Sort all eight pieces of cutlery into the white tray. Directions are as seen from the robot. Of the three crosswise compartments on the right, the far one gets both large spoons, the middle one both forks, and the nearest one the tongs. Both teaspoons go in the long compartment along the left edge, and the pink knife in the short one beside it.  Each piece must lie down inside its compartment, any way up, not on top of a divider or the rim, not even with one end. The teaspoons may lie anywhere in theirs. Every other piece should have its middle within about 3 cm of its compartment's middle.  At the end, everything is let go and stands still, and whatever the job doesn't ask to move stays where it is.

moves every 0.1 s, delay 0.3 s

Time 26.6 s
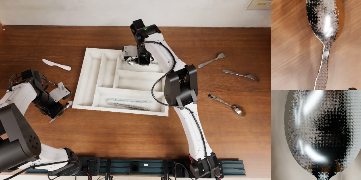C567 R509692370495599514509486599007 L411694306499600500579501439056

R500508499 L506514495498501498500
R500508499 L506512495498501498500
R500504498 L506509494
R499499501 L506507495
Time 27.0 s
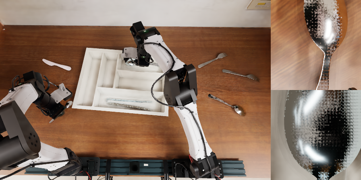C567 R509696370495599514509486599007 L411697306499600500579501439056

R499498500 L505507495
R499497501 L505506495
R499497501 L506506495
R499497501 L505505496
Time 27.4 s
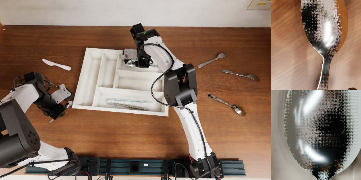C567 R509698369495599513509487599007 L411698306500600500579500439056

R498497500 L503503499
R497497500 L501501500
R498497500
R499498501
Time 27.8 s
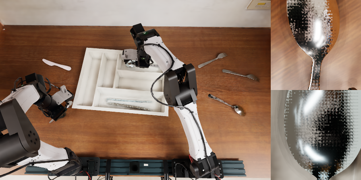C567 R509698369495599513508487599007 L412699304501600499579499439056

R500498501
R500497502
R500497502
R500497503
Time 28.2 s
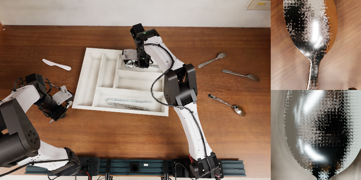C567 R508698369493599512507488599007 L412699304501600498579498439056

R500498503
hold
hold
hold
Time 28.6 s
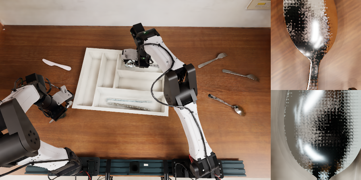C567 R508697369493599512507488599007 L412699304501600498579498439056

hold
hold
hold
L500505500
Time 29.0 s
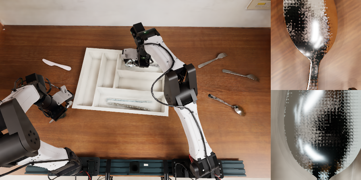C567 R508697369493599513507488599007 L412699304501600498579498439056

L500509500
R500501500500500499518 L501508498499500500460
R500501500500500500518 L502506496498500500460
R500501499500500500513 L504505493497500499466
R501502498 L504505493497500499483
R501502498 L504506493497500498490
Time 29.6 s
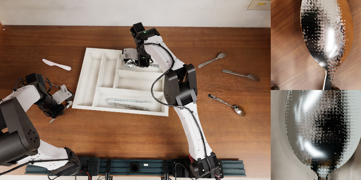C567 R508697370493599513507488599018 L411700306500600501579501439026

R501502498 L504506492497500498490
R502502497 L504505493497500499490
R500492500500500500500 L501489499501500500490
R498481504502500501500 L497472506504500502490
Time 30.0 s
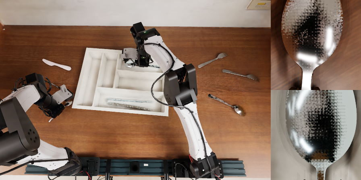C567 R508697370492599514508487599024 L411700306499600501579501439010

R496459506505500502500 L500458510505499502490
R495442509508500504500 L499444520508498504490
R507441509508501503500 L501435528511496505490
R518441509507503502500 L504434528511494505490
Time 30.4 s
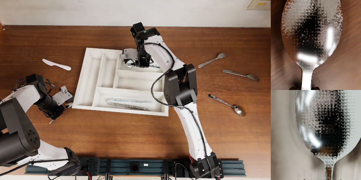C567 R508697368493599511507489599024 L413700304501600497579497439010

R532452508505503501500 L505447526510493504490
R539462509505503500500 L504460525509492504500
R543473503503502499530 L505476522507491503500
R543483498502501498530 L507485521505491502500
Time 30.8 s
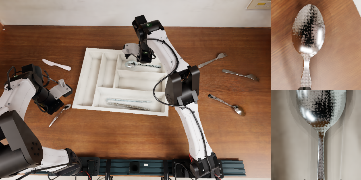C567 R511686369494599512509489599024 L416684306501600497579497439000

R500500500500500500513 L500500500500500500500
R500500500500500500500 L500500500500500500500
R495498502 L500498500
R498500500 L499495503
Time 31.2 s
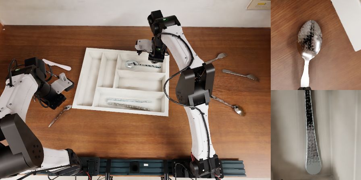C567 R525682369495599512514489598054 L419681309501600498582499443000

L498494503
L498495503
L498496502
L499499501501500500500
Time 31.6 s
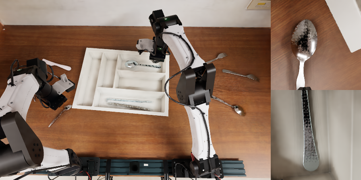C567 R525681370495599512514489598054 L419682308501600497582497443000

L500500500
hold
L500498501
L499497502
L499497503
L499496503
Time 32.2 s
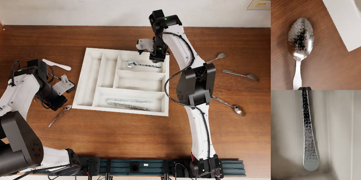C567 R525681370495599512514489598054 L420682307502600495582496443000

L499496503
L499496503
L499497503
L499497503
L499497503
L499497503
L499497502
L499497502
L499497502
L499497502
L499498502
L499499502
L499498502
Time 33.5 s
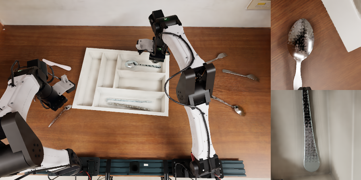C567 R525681369495599512514489598054 L420682307502600496582496442000

L499499501
L499499501
L499499501
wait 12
R511491501502501500500 L499498500
R522482502503502500500 L497497499
R535481501503502500500 L496497498501499501500
R544480503504502500500 L496497496
R550485502503502499500 L497499495501501501540
R550491499501501498500 L498501495500501501540
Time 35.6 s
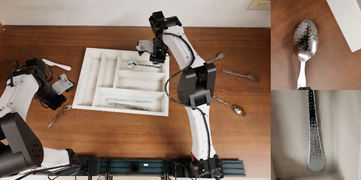C567 R527682368495599511515490598054 L419681308501600498582498442000

R547494498 L499503494499501500533
R546493498501499498500 L499506491498501500511
R547492499501499498500 L499508491498501500505
R547491499501499497500 L500510490
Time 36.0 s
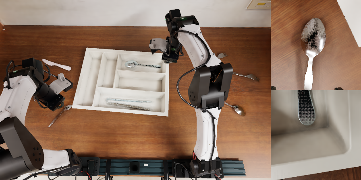C567 R541679367497599512519488597054 L418680309500600501582501442042

R547491499502499497500 L501512487496502499500
R548492498502499497500 L502514485496502499500
R549492497501499497500 L502514486496502499500
R549492497501499497500 L502514486496502499500
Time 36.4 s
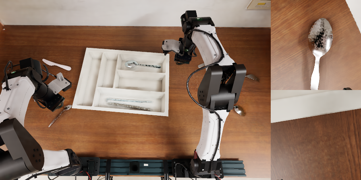C567 R555679366498599511521489597054 L416679309499600504581503442050

R549492498501499496500 L501514487496501499500
R549492497501499496500 L502514486496501499500
R549493499501499496500 L502515486495501498500
R550494501501499496500 L502515486495501498500
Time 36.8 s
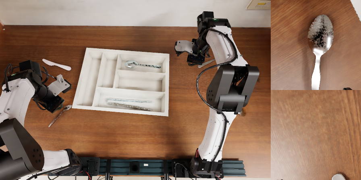C567 R570679365500599511523489597054 L416681308499600504580503441050

R550496500501499496500 L502515486496502499500
R550497501501499496500 L503517485495502498500
R550498500500499496500 L503517484495502498500
R551499501499499496500 L503516486495501498500
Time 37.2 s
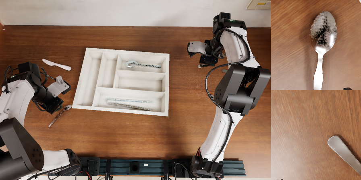C567 R584679363502599511525489596054 L414682308498600505580504440050

R551503499498499496500 L503516485495501498500
R551506498498499496500 L503516486495501498500
R550506497498499497500 L503516485495501498500
R550505497498500497500 L504515485495502498500
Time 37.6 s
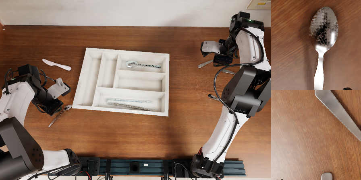C567 R598677362505599513526487596054 L414684307498600505579504439050

R551505497498500497500 L504515485495502498500
R551505497498499496500 L503514485495502498500
R551506497498499496500 L503513485495501498500
R550506496497499496500 L503513485496501498500
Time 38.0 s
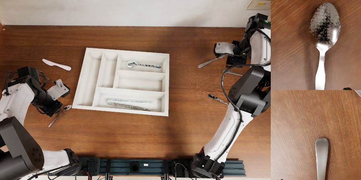C567 R613677360507599511528487595054 L413686306498600505578504438050

R549512494498499496500 L504513485496501498500
R549518493500500495500 L504512485496502498500
R542529491498500496500 L504510487496502498500
R534535491497499498500 L504509488496501498500
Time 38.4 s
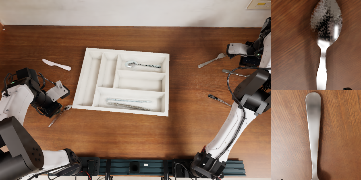C567 R627677359509599510529488595054 L412687305498600505578505437050

R521538490494499500500 L505509488496501498500
R510541490492498502500 L507517488495501498500
R505537492493498502500 L508522487494501497500
R504535493493498502500 L509526486493501496500
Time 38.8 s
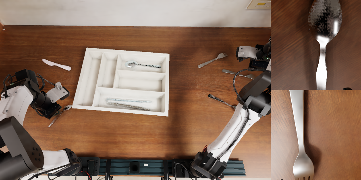C567 R638679358514598514530482594054 L411687304498600505577504436050

R503532492494499502500 L510526485492501496500
R503529493495499501500 L510526485492501496500
R503525494495499501500 L510524485493501496500
R503522493495499501500 L510524486493501496500
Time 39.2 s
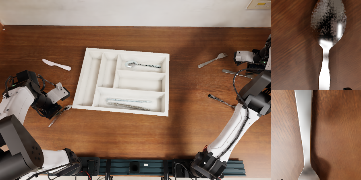C567 R640688357512599510530487595054 L411690305498600505577505436050

R503522494496499501500 L510523485493501496500
R503522494496499501500 L510523485493501496500
R503524493495499501500 L511523485493501496500
R503521494495499501500 L511520485493501497500
